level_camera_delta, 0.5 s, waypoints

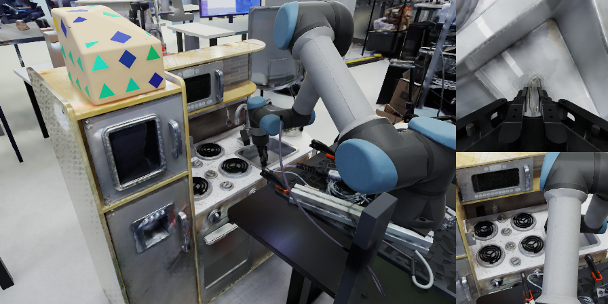R 160 742 1128, 16 99 3, -14 -1 99, 15. Camera 703, 0 52 85, 100 0 0

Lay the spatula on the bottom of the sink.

R465384485501517522511
